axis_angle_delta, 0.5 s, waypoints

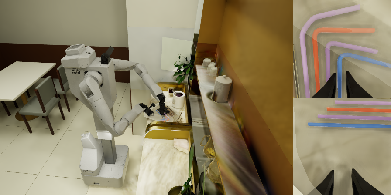R 501 125 16, 52 40 -76, 61 -79 0, 25. L 619 100 20, 14 -18 -97, -81 -59 -1, 15. Base. Camera 606 -1500 1355, -8 82 -56, 99 10 0

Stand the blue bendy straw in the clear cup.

right position: -0.1 -0.1 -0.2; rotation: -0.75 0.62 -0.21 0.9
left position: 0.5 -0.2 0.0; rotation: -0.23 -0.95 -0.20 0.8; gripper: 1.6
base: 0.0 0.0 0.0
